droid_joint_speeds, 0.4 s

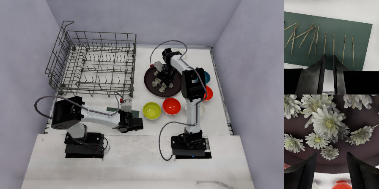R joints 16 128 101 -59 -3 -44, 403 -205 35, 4 7 -100, 87 -50 0, 58. L joints -81 93 47 -42 -43 -83, 123 69 34, 66 7 -75, 6 -100 -4, 14. Camera -199 -21 976, 47 0 -88, 4 -100 2

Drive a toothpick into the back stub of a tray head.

[0.00, 0.00, 0.01, 0.00, 0.00, 0.00, 0.36, 0.00, 0.00, 0.00, 0.00, 0.00, 0.00, 0.85]
